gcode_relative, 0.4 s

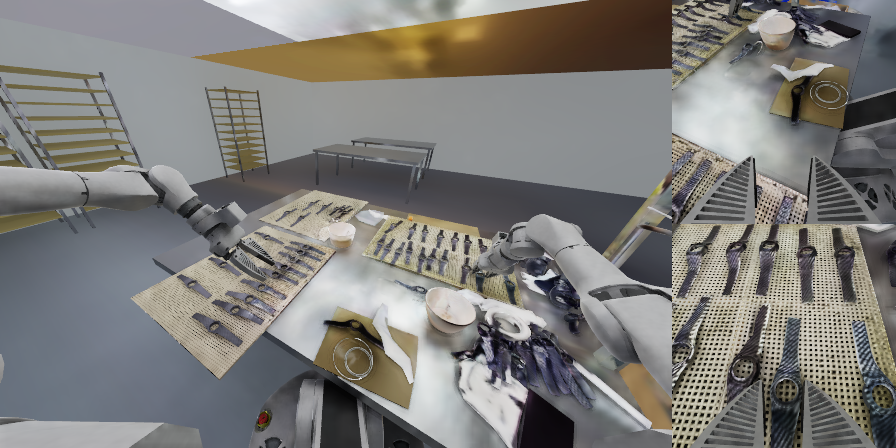R 524 -589 37, 50 -24 -83, -43 -90 0, 40. L 345 226 193, -5 -67 -74, -100 8 -1, 57. Base. Camera -120 25 613, 87 -1 -49, 1 -100 3

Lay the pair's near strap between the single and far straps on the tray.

T1 G91 G1 X-0.9 Y-6.3 Z2.5 A-0.5 B-0.1 C-0.4 S40.0
T2 G91 G1 X0.0 Y0.0 Z0.0 A0.0 B0.0 C0.0 S57.6
